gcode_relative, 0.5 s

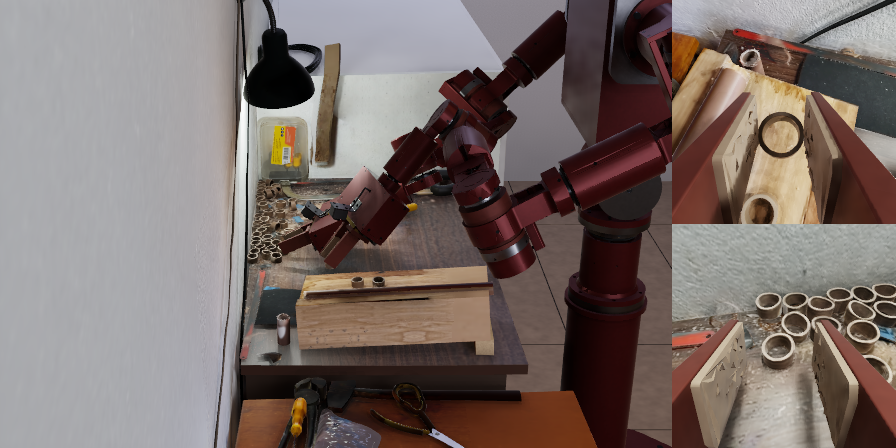R 571 -75 41, 87 -14 -48, -16 -99 0, 29. L 491 167 129, 62 19 -77, 27 -96 -2, 19. Camera 477 1779 890, 0 -92 -40, -100 0 0

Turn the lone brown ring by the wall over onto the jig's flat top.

T1 G91 G1 X-0.2 Y0.2 Z-0.5 A0.0 B0.0 C0.0 S26.9
T2 G91 G1 X-2.2 Y-1.4 Z-5.6 A-0.4 B0.1 C-0.1 S6.1
